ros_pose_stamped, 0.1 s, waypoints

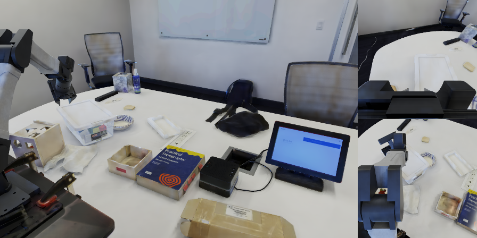R 449 347 202, 28 74 -62, 94 -35 0, 42. Camera -145 -630 615, 77 45 -44, 50 -86 0
pose: {position: {x: 0.4492, y: 0.3472, z: 0.2018}, orientation: {x: -0.739, y: -0.512, z: -0.361, w: 0.248}}
gripper: {position: 0.0423}

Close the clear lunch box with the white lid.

pose: {position: {x: 0.4458, y: 0.3416, z: 0.2244}, orientation: {x: -0.727, y: -0.513, z: -0.374, w: 0.261}}
gripper: {position: 0.0421}
